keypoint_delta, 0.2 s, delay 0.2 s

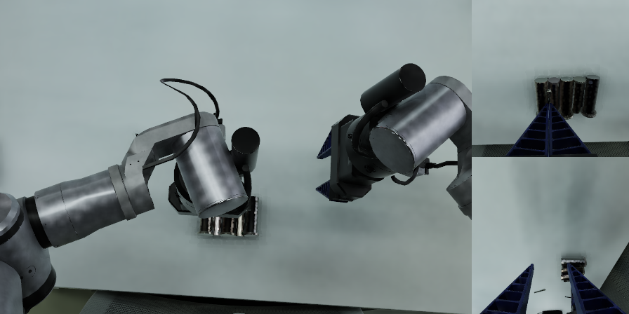R 136 1018 240, -24 97 2, -7 0 -100, 50. L -39 1081 189, 0 100 0, 100 0 -6, 4. Camera 1122, 0 97 25, 100 0 0

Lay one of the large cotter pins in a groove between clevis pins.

R500500500500500504499500495 L500505499516500499486500500
